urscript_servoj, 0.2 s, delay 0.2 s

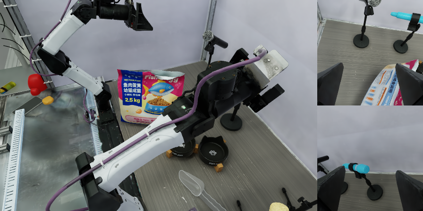R joints 8 74 90 -10 -5 20, 402 -214 503, 97 23 12, 26 -91 -34, 80. L joints -3 54 91 -50 -2 -12, 256 292 451, 97 -1 -22, 4 -98 19, 78. Camera 8 -529 843, 24 65 -72, 94 -34 0
servoj([0.1462, 1.2873, 1.5704, -0.1669, -0.0820, 0.3453]) # right
rq_move(18) # right
servoj([-0.0488, 0.9397, 1.5926, -0.8709, -0.0425, -0.2051]) # left
rq_move(26) # left

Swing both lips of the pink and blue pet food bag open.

servoj([0.3593, 1.2724, 1.6178, -0.3670, 0.0851, 0.5314]) # right
rq_move(63) # right
servoj([-0.1397, 1.0264, 1.6591, -0.9616, -0.0579, -0.1608]) # left
rq_move(86) # left
